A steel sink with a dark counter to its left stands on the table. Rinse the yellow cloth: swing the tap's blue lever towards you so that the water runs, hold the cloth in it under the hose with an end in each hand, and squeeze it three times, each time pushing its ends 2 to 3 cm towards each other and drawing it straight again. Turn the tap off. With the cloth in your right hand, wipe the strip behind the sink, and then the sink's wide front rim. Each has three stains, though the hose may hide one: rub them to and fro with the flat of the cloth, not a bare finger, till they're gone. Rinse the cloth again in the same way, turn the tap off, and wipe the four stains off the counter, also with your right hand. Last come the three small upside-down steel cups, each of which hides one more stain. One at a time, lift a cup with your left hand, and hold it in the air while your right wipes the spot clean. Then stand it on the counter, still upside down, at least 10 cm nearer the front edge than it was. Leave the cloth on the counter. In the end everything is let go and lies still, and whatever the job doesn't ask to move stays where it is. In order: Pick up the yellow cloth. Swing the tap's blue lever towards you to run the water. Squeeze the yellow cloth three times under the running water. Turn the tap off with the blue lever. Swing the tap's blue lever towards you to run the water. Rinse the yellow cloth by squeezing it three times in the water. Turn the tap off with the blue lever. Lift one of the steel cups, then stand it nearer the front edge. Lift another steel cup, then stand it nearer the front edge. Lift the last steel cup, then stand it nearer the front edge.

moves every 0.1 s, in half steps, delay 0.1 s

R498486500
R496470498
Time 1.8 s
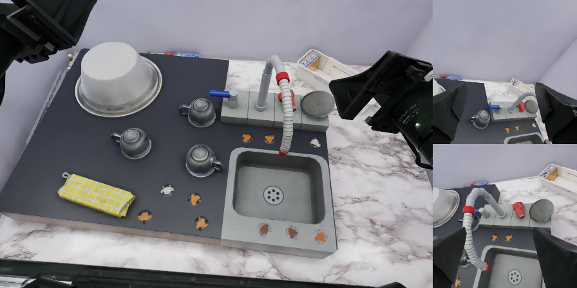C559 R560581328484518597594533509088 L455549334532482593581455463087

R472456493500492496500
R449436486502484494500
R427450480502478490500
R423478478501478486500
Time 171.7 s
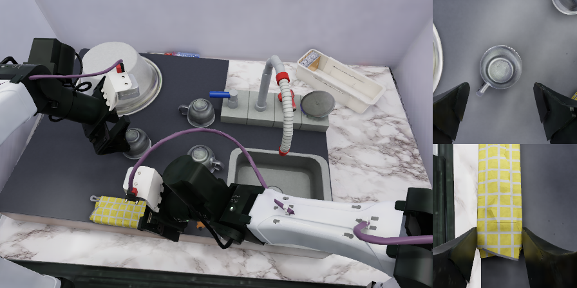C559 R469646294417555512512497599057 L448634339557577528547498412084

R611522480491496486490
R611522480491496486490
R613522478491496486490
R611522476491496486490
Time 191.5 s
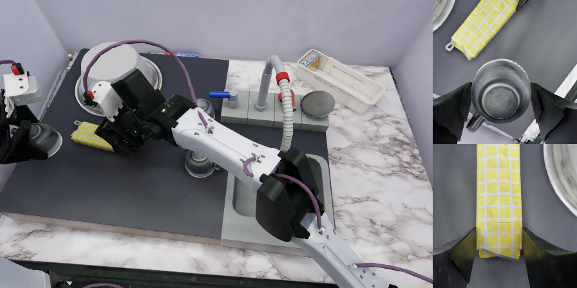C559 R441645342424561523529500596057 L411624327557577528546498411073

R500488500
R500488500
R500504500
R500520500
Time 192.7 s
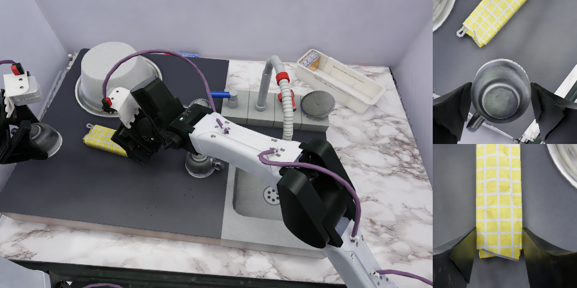C559 R451646339424560524530500595057 L411624327557577528546498411073

R512518503500494498490
R492516500500492498490
R472514499500492498490
R458512502500492498490
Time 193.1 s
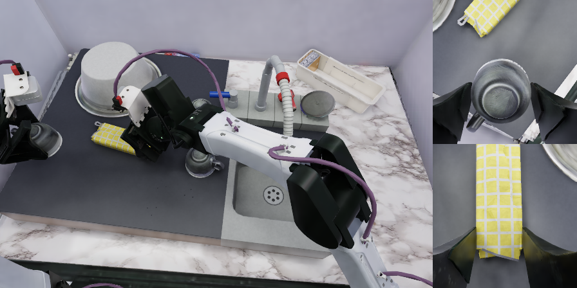C559 R454646340424560525531500595057 L411624327557577528546498411073

R446518505500494498490
R442540503496494494490
R448564493492494490490
R453570490491496486490
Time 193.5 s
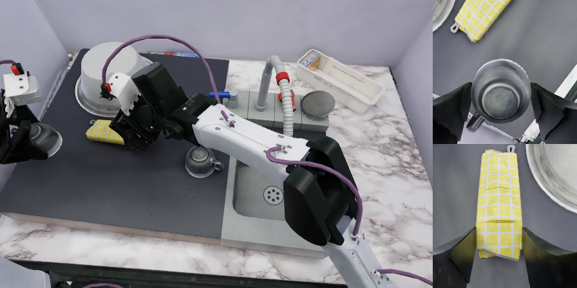C559 R448639343421555527530498595057 L411624327557577528546498411073

R466568492491498486490
R472558495491498488490
R486556495492498490490
R498560494492500490490
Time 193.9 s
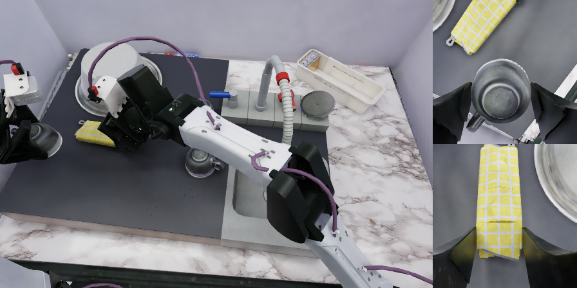C559 R442641343421556525529497596057 L411624327557577528546498411073

R520564491492500490490
R537566488492500490490
R555558487494500492490
R558520491
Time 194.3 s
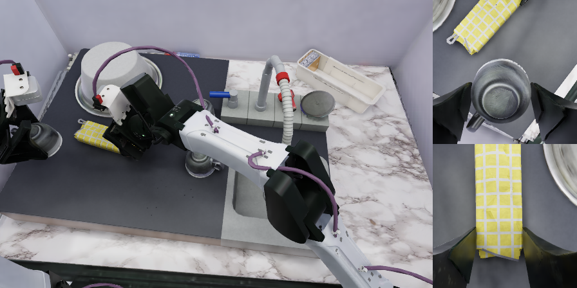C559 R444647341424560523529499596058 L411624327557577528546498411073

R556520497
R546518504
R522518507
R500516504500494500490
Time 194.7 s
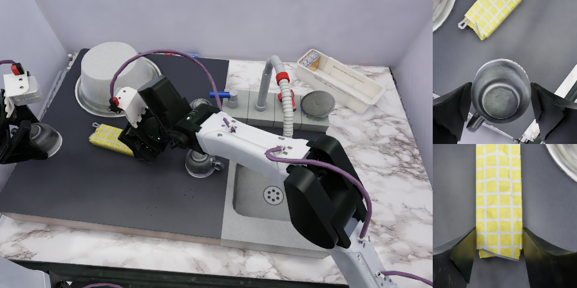C559 R454647340424561525531500595057 L411624327557577528546498411073

R476512503500492500490
R462512504500492500490
R448512505500492500490
R442530507498494498490
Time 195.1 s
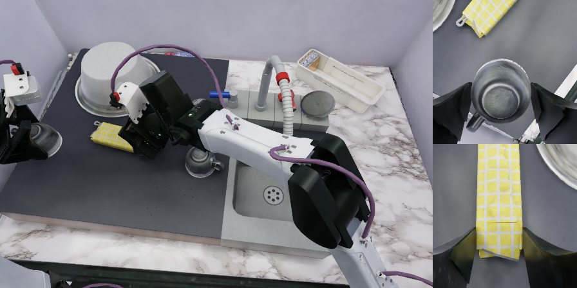C559 R453642342423558526531499595057 L411624327557577528546498411073

R446556497494494492490
R449568488491494488490
R459568488489496489490
R468560492491498488490
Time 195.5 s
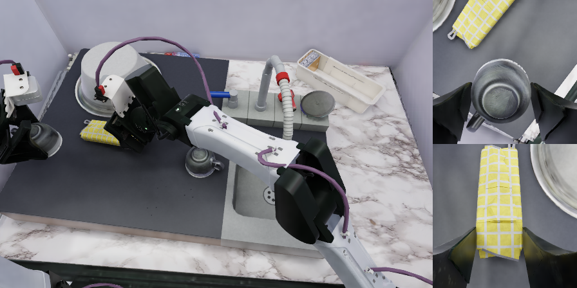C559 R445641343421556526529498596057 L411624327557577528546498411073

R478554495492500490490
R484554497492500490490
R490546495494500492490
R490536495494498494490
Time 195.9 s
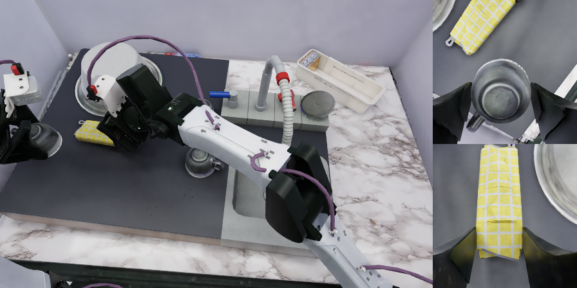C559 R442640343421556525529498596057 L411624327557577528546498411073

R492506492494498498490
R494476492496498500490
R492480492
R492496492
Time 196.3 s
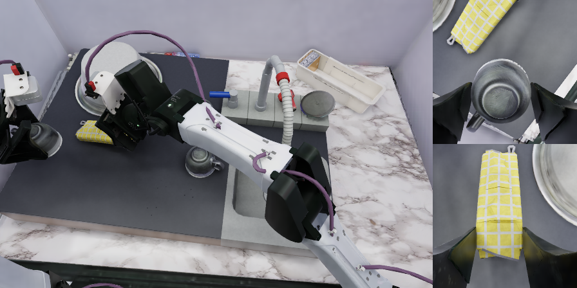C559 R442637343421556526529498596057 L411624327557577528546498411073

R494516490494498498490
R494524490494498496490
R492522492496496498490
R492520492
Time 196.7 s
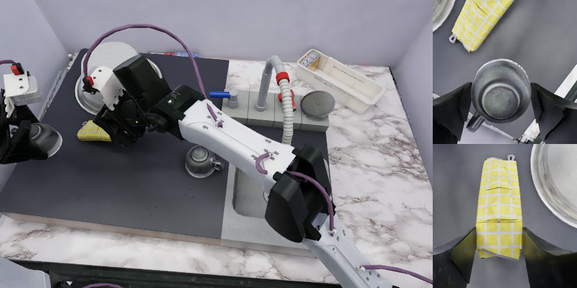C559 R442635343421556526530498595057 L411624327557577528546498411073

R492520494
R492520494
R492520496
R494518498
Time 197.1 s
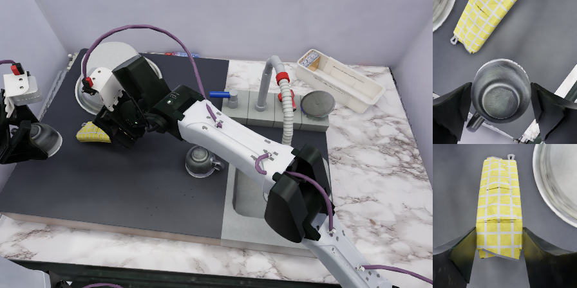C559 R442636342421556524529499596057 L411624327557577528546498411073

R498510500
R500500500
R500494500
R500496502
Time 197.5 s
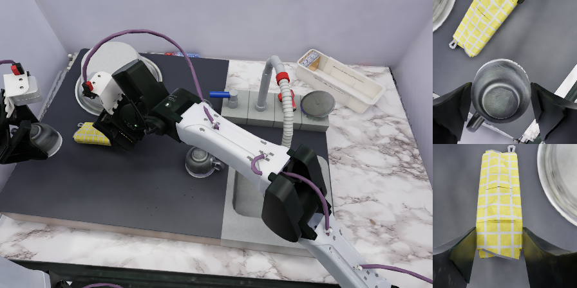C559 R441638342421557523528500596057 L411624327557577528546498411073

R502496502
R502496502
R502496502
R502496502
R502496502
R500496500
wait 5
R513472489500498500490
R525444479500496502490
R527436479
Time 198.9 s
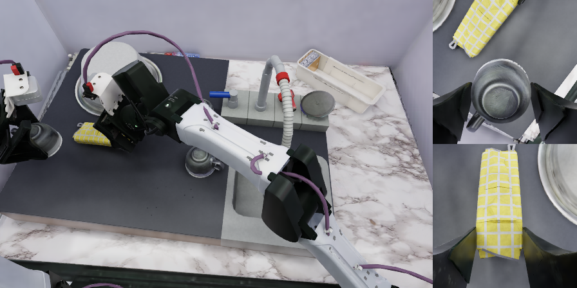C559 R442639342422558523528501596057 L411624327557577528546498411073

R540420462502490504490
R552422449504488502490
R559442441502484496490
R553450435504484498490
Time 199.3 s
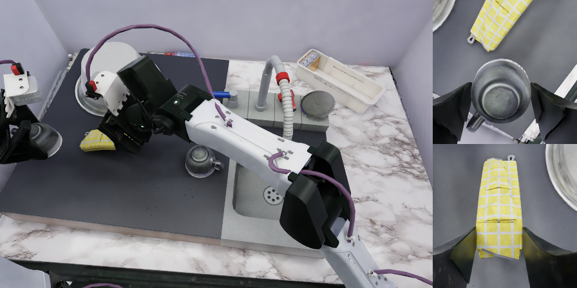C559 R448632335421559519525502597057 L411624327557577528546498411073

R545458430504484500490
R546476418502484498490
R532474410502484502490
R521470407504484506490
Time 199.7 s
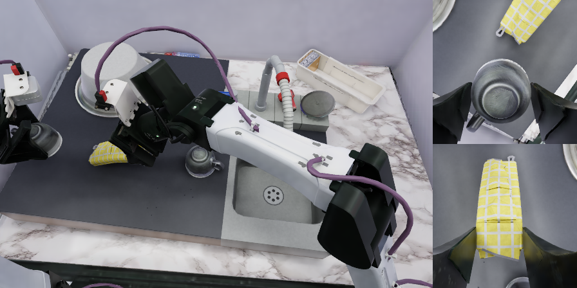C559 R457629325422561514519502598057 L411624327557577528546498411073

R515468407506486508490
R507470436506490508490
R505472438506492510490 L510504496
R505476438504494510490 L520506493
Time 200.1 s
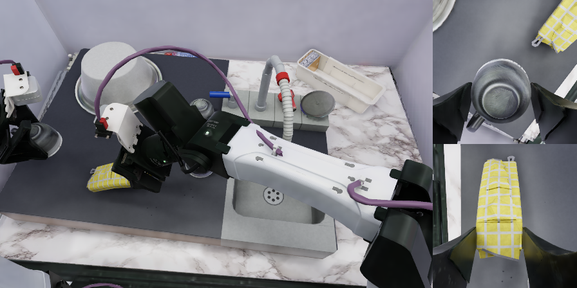C559 R460626310421560509512501599057 L411624327557577528546498411073

R512486421502494508490 L527508489
R505482438502496506490 L525508489
R503476440502498508490 L543512486
R503480442502500510490 L559518481
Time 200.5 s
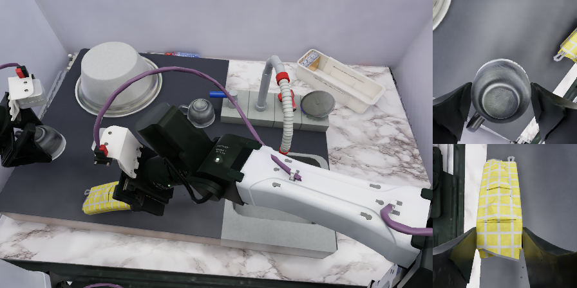C559 R462625298419558504505501600057 L413624326557577528547498412073

R512490427502502508490 L575526474
R507490444502502506490 L555516483
R502494454502504506490 L553518487
R500502468502506508490 L556524491502494502490
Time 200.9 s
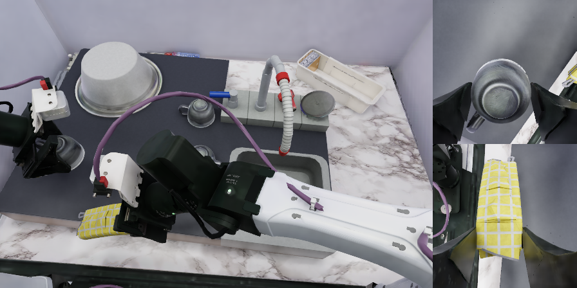C559 R463624286417556500501501600057 L424626321558577527545497411073

R506520462500506504490 L573534482
R505516470500506504490 L559524487
R497508480502504504490 L556522491504494502490
R494502496502506506490 L552528495504492502490
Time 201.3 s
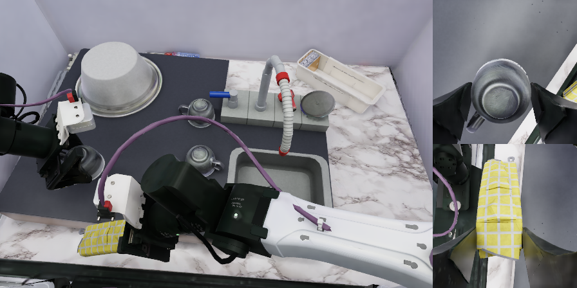C559 R465628279417555499500501600057 L435629317559577526544497410073

R496506502502508506490 L556538491502494504490
R498506502502508504490 L550530496502494502490
R496502502502506502490 L532528506504492504490
R494492504502506502490 L521530513504492504490
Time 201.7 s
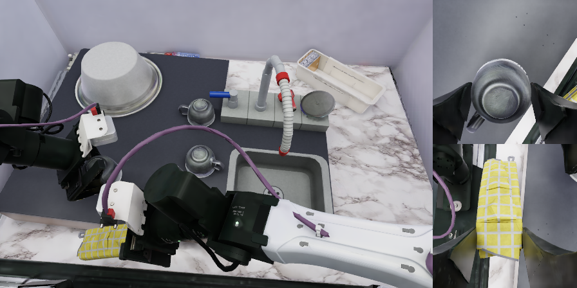C559 R465630278416554500500500600057 L444633313559577525544496410073

R494490508502506504490 L517536511504494504490
R496492508502506502490 L517532511504496504490
R496492506502506502490 L513526511506496502490
R498494506 L509520514508496502490
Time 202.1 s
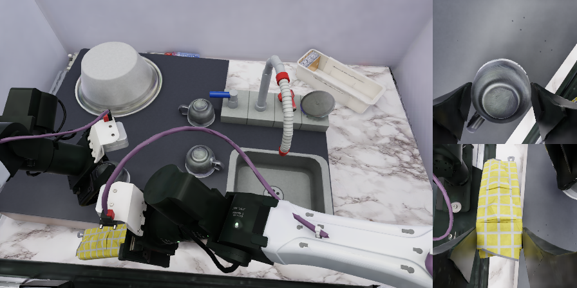C559 R465630278416554501501500600057 L447637312558578525545495411073

R498494504 L507520514508496502490
R498494502 L503524514508496504490
R498494502 L503526514506498504490
R498494500 L501524516506498504490
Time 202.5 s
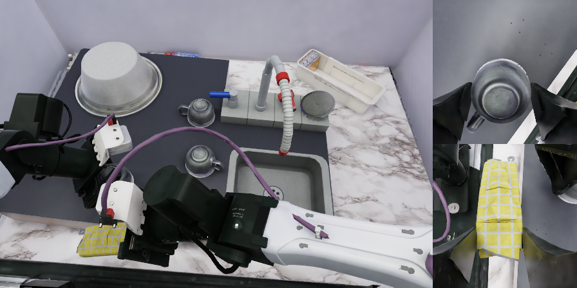C559 R465630279416554503503499600057 L449639311558577526546495411073

R498494500 L501516516506498504490
R498494500 L499512516506498504490
R498496500 L499512514506498502490
R498496500 L499512512506500502490
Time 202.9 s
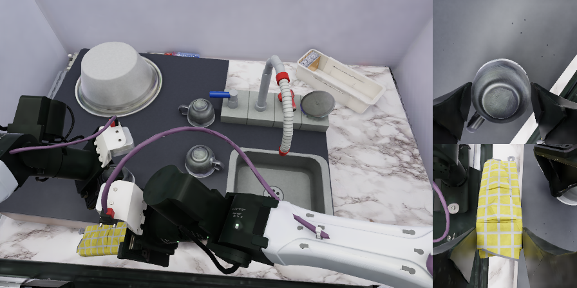C559 R465630279416554503503499600057 L449640312558577527547496412073

R498496500 L499512512
R498496500 L498508510
R498496500 L498502510
R498496500 L500502506
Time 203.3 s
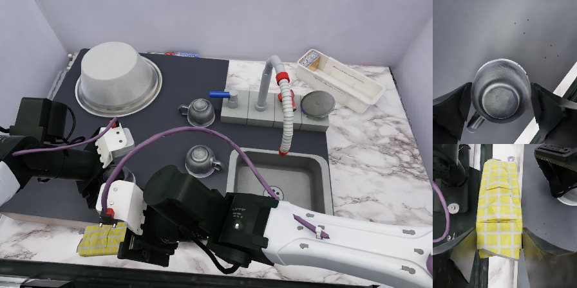C559 R465630279416554503503499600057 L449641313557577528547498412073

R498496500
R498496500
R498496500
R498496498
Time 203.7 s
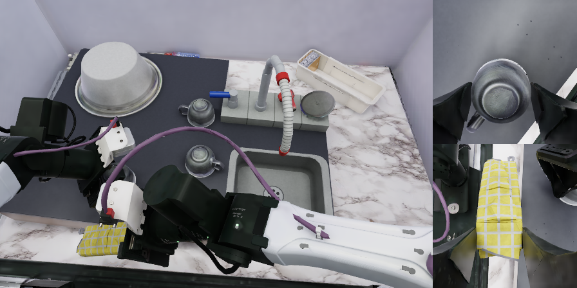C559 R465630279416554503503499600057 L449641313557577529547499412073

R498496500
hold
hold
hold
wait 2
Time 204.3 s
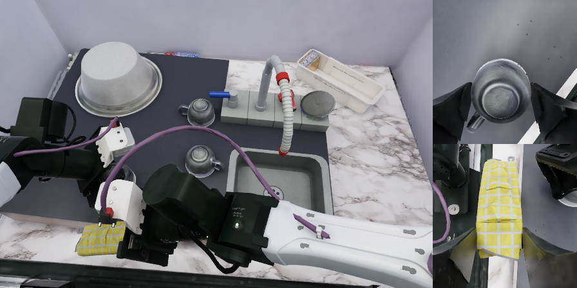C559 R464629279415553503503499600057 L449641313557577529547499412073

L500508498
L500514498
L500526500
L500534502
L500536506
L500534510
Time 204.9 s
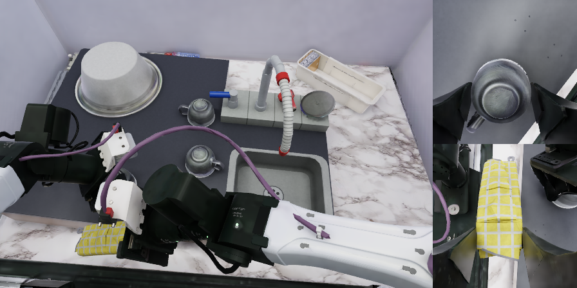C559 R464629279415553503503499600057 L449645312557577528547497412073

L501522512
L501514514
L501506512
L500504510
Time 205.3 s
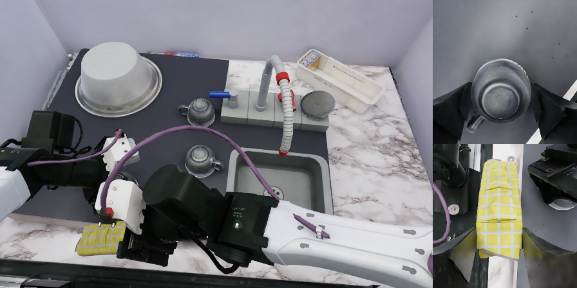C559 R464629279415553503503499600058 L449649312557577528547498412073

L500504508
L500504506
L500504504500500500515
L500504504500500500515
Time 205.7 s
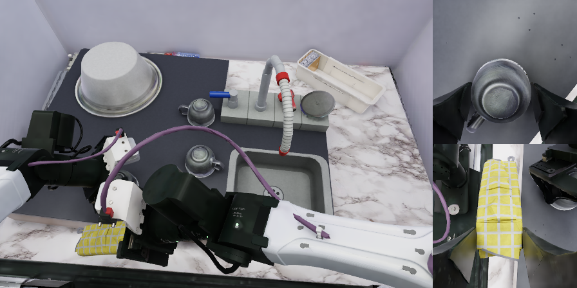C559 R464629279415553503503499600058 L449649313557577529547499412073

L500504504500500500515
L500504500
L500504496
L500504494
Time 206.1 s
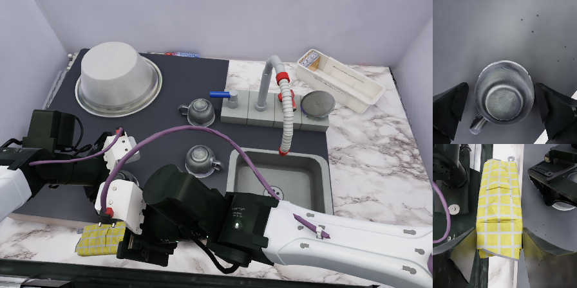C559 R464629279415553503503499600058 L449649314557577530547500412087

L500502496
L500492496
L500480496
L500452496
L500422498
L500394500
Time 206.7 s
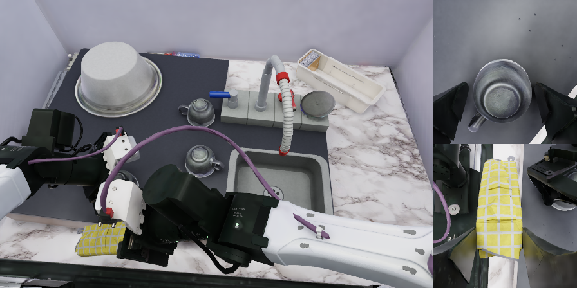C559 R464629279415553503503499600058 L449649313557577528547498412087

L500386494
L513394489496504500500
L525402489494508500500
L552436497492516500500
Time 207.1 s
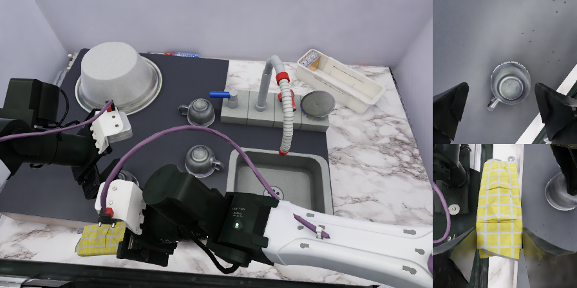C559 R464629279415553503503499600058 L450630317557576531545502411087

L566468507490520502500
L562492507488518503500
L563502515492518502500
L563502525498518502500
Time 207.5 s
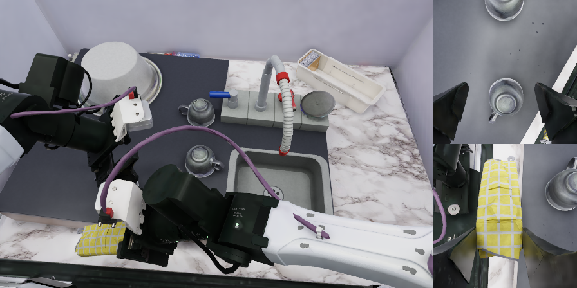C559 R464629279415553503503499600058 L461626318561577521534499406087

L574502532500522502500
L580506540502524500500
L578504546506524500500
L572502544508522500500
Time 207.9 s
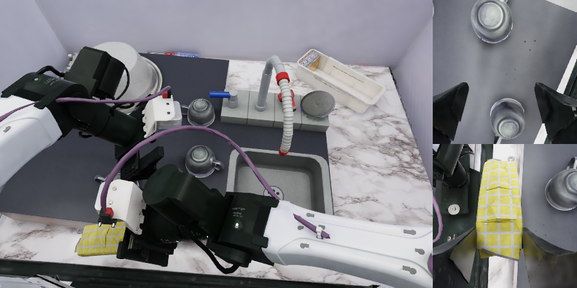C559 R464629279415553503503499600058 L473629321562578509521495402087

L554494533510516498500
L546494530510514498500
L537494526510512498500
L537496526510512498500
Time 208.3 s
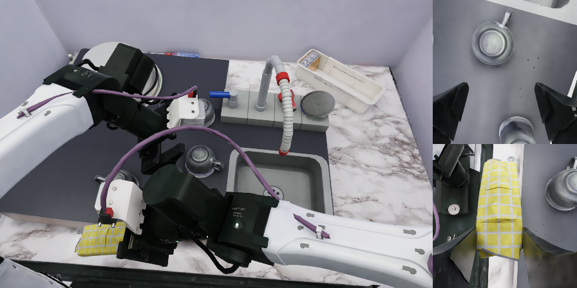C559 R464629279415553503503499600058 L481632325562578504513494401087

L535498524510512498500
L529496521508510498500
L525490521510508496500
L519486519510506496500
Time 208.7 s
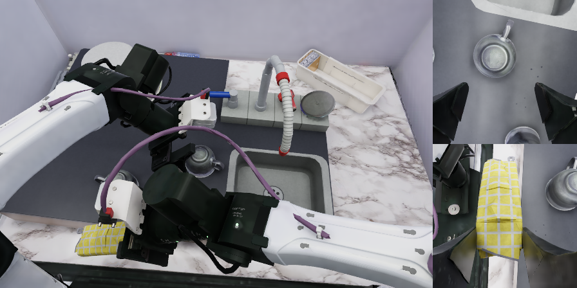C559 R464629279415553503503499600058 L486634326562578501508495401087

L517488515508506496500
L519492515508506496500
L521494515508506498500
L521496515508506498500
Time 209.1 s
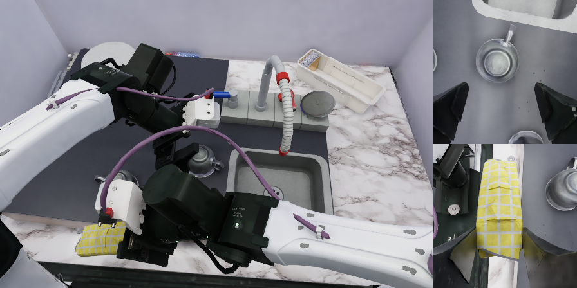C559 R464629279415553503503499600058 L487635327562578501507495400087

L517492513508504496500
L511488515508502496500
L507484514508502496500
L505486512506502498500
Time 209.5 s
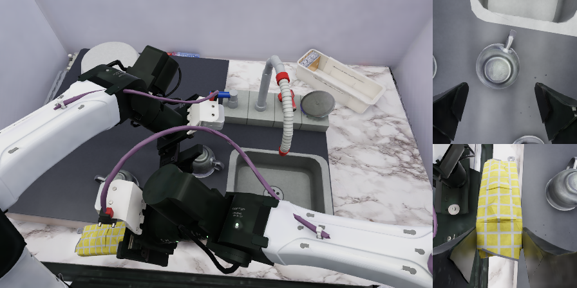C559 R464629279415553503503499600058 L489636327562578500506496400087

L504486510506502498500
L504486510506502498500
L502486510
L502490508
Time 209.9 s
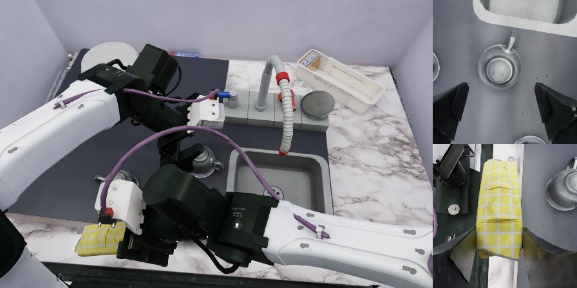C559 R464629279415553503503499600058 L490635328563578501505497400087

L500494504
hold
L498504498
L498504498
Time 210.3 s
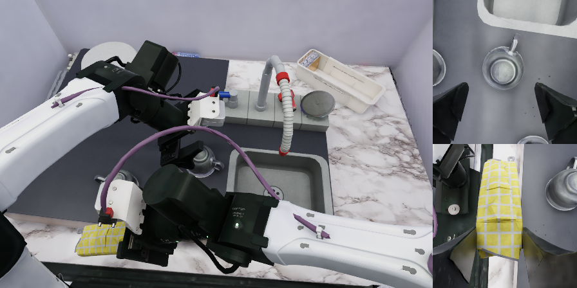C559 R464629279415553503503499600058 L490634329564577502504499400087

L498504498
L498502498
L500502498
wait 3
L504508498
L510514498
L518532499
L528546499
L528562499
L524566501
